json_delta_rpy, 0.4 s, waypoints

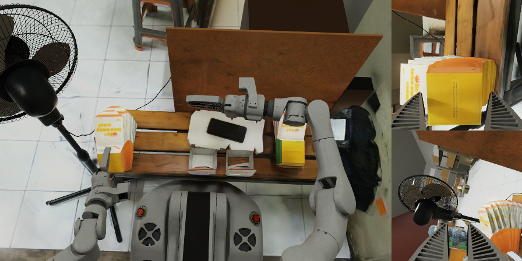R 572 35 383, 14 98 -12, 24 -15 -96, 35. L 437 347 125, 84 9 -54, -54 -4 -84, 115. Camera -17 -9 1348, 44 2 -90, 5 -100 0

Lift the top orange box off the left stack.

{"right": {"grip": 0.30}, "left": {"position": {"x": 1.0, "y": -0.3, "z": 0.7}, "rotation": {"roll": 0.0, "pitch": -0.3, "yaw": -0.1}, "grip": 0.78}}
